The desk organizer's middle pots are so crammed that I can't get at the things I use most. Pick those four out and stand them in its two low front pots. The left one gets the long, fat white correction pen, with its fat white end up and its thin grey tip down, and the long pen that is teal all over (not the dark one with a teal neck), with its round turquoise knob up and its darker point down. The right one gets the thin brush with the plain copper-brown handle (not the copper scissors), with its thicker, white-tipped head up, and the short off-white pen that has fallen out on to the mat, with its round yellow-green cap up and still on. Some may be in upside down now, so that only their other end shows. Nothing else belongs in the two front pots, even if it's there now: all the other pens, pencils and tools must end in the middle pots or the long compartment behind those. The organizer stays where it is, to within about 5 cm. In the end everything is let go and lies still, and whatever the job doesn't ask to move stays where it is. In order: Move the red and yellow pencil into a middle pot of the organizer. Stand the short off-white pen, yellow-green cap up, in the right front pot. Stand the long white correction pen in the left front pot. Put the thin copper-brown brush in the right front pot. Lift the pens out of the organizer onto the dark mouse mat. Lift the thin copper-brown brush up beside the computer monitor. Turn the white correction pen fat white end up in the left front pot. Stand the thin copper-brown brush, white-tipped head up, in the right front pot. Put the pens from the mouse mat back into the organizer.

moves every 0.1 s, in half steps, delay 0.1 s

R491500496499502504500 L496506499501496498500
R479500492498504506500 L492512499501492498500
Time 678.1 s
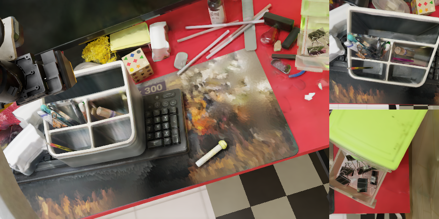C557 R561614364488589543598503521093 L418610332489589544597500524093

R458504482493510512495 L485526499502484494487
R438506472489514517495 L477532498507474494487
R426508463485522522490 L467534498511464494479
R423508455482528525493 L463530496515460495486
R432506455482528525500 L463520501517462496493
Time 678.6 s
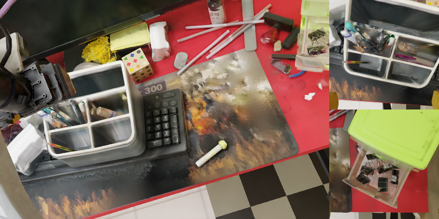C557 R548616362481590539598513518083 L415620330490591539593495536067

R435510452480532524493 L463522503517460496485
R434510449478532524493 L460526504517458496485
R432510448478532524500 L461526502516460498492
R431510450478532524493 L458526499516458498486
R431514452476534523493 L455526500516456498486
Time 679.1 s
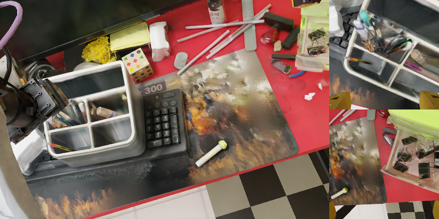C557 R533619354475592530597526503074 L410629330487591539583488555046

R435514458479534522500 L455524500516458498493
R431518463479534522493 L455526500513458499490
R429522468477536521493 L455526500515456499490
R432522472478532519500 L457524501513458499495
R427526472475532520493 L454528497513456499500
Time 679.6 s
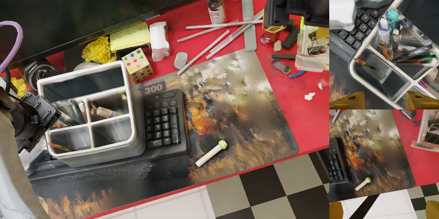C557 R519624346470593522593534484064 L404638329483591538567482573029

R423536473471534519493 L451528498515456499500
R428536475472530517500 L454528497513458499500
R426540476471532515493 L458524499511462500484
R426542476469532514493 L459520501511464500484
R432540476472528513500 L463520503508470501491
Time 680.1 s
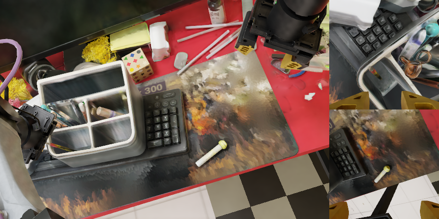C557 R506631341466593513586536464052 L399645328478590538549476584014

R435548475470530512494 L466520500506474500500
R435552473468532511494 L470518499504478500500
R443546476470528510500 L475512499504482501500
R447554477467528507500 L479508498503486503500
R448560480466532506500 L482506497501490503500
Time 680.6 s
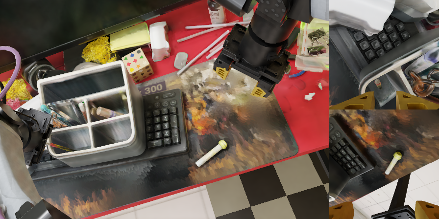C557 R496641336464593503578532446047 L396648328476589538540473588013

R458552482470526506500 L484504498501492503500
R465562480467526502500 L484504498501492503500
R472568483463528503500 L484504498500492504500
R478556485470524501500 L486504497499494502500
R486560486468524499500 L493502497
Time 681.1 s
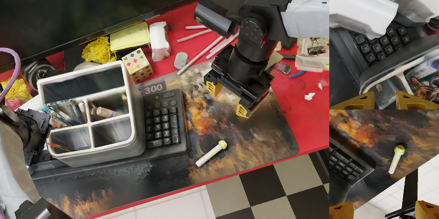C557 R490654334464593492568520430047 L395648328474589538538473589013

R491552490472522500500 L494500498
R495556492470522499500
R498544493475516497500
R500536496479516498485
R500528496481514499485
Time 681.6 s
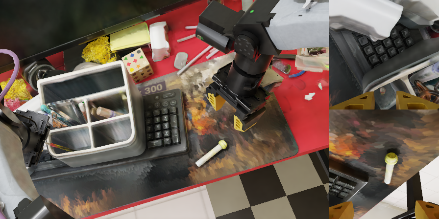C557 R489663333464592485561511422040 L394648328474589537537474589013

R505530493482512497491
R505532491481510495500
R505528491482510495500
R505520491484508496500
R508520490484508496500
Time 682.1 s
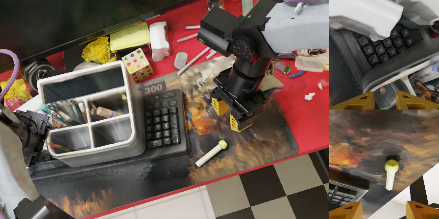C557 R489667334463591482557507418032 L394648328474589537537474589013

R508522490484508496500
R508526490482510495500
R508522490484508496500
R506514490486506497500
R506508490490504498500
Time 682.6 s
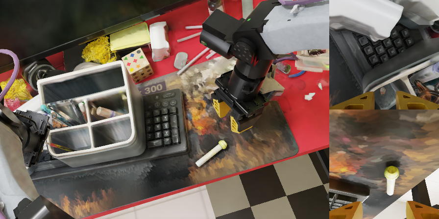C557 R489670334463591480555504417032 L394648328474589537537474589013

R506506490491504496500
R507508488491504496500
R507506488489504496500
R506506490491504496500
R507506492493502497500
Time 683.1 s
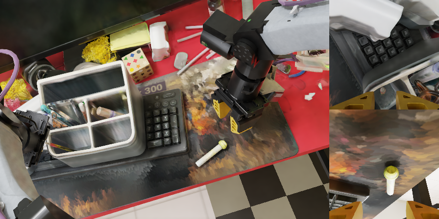C557 R489670334463590479554502416032 L394648328474589537537474589013

R507504492495502496500
R507502494
R507502494
R506502496
R503500497
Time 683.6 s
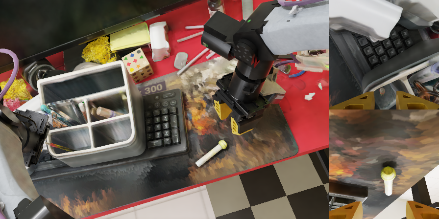C557 R489670333464590477553500415032 L394648328474589537537473589013

hold
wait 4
L503506499499500502500
L504512500500500504500
L504518500
L504524500500500506500
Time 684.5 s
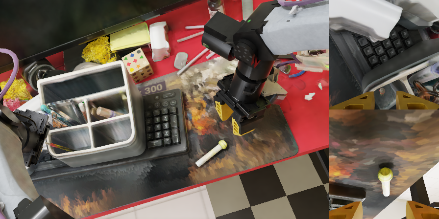C557 R490671333464590477553499415032 L394648328473589537537473589013

L506528500500500506500
L504528500500500506500
L506522502502500507500
L506522507502502507500
L506522507502502505500
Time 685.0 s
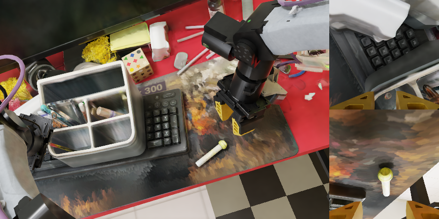C557 R490671333464590477553499415032 L394652328472589536536475590013

L506524507
L506522507
L509526505
L508528507
L509526505
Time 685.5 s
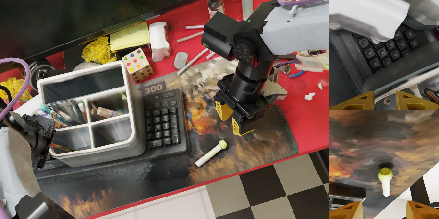C557 R490671333464590477553499415032 L394654328472588538537474589013

L507522503
L507518503
L508520501
L509520499
L509520499
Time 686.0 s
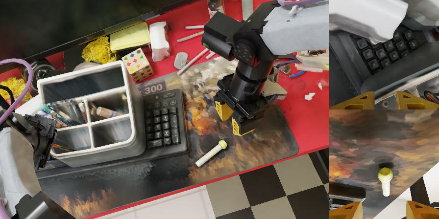C557 R490671333464590477553499415032 L394655329471588538537474589013

L507516498
L503510499
L500500500
L500500500500500500500
hold
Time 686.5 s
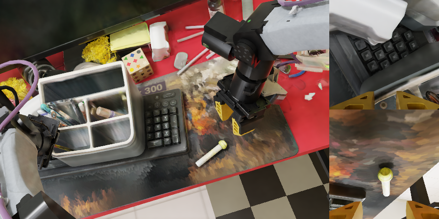C557 R490671333464590477553499415032 L394655330470587539538474589013

hold
L500500500500500500486
L500500500500500500487
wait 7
R498504499 L503498499
R498506499 L503494497
R495512496 L507484498499500504496
R493516495 L509472499498500506496
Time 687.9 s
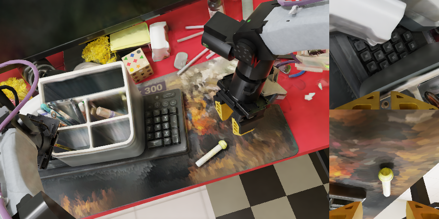C557 R490671333465591477553499415032 L394655330469587539538474589004

R490524494499498502500 L513450499496500509496
R486532491 L515430499498500512496
R484540485 L515404499500500517496
R483544483 L513388499502498522496
R486546482 L512380496500498522496
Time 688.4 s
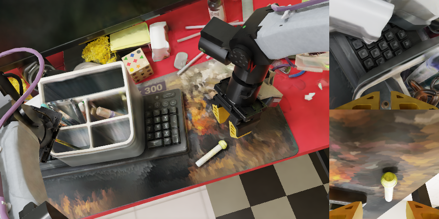C557 R487675332465591476555500416032 L397647332464585537541479589004

R485544484 L512382492498496521496
R490532488 L506414485497496514496
R492530488 L509418482498496512496
R494530489 L513414482496498509496
R498528489 L513422488499498508496
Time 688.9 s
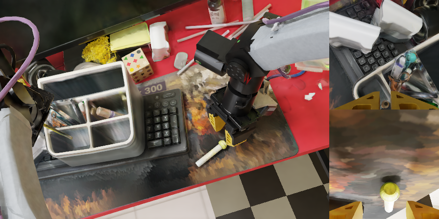C557 R485679331464590476555500416032 L399632332457582536543484589004

R498528489 L524418499502504507496
R500524489 L538430502499508504496
R500522489 L534444500499508504496
R502520488 L543454510500512504496
R502520490 L555470513500516504496
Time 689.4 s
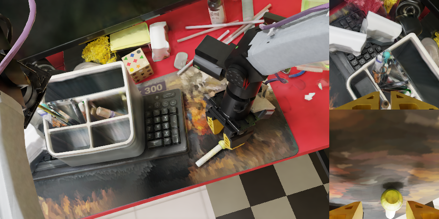C557 R484681330464590477555500416032 L405620335456580541549483585004

R504518489 L556470515502518505496
R504518489 L560472521506518507496
R506516490 L556476521508516507496
R506516490 L558480522508518507496
R505514491 L537480514508512507496
